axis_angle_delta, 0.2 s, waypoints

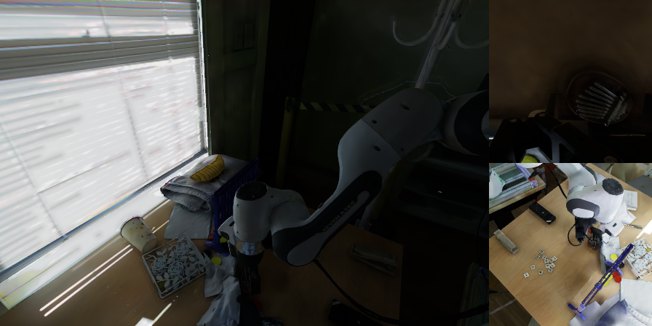R 568 286 20, -2 -3 -100, -83 55 0, 87. Camera 302 610 697, 58 -61 -53, -71 -70 4

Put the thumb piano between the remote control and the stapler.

position: 0.0 0.3 -1.0; rotation: 0.59 -0.39 0.70 2.0; gripper: 8.6
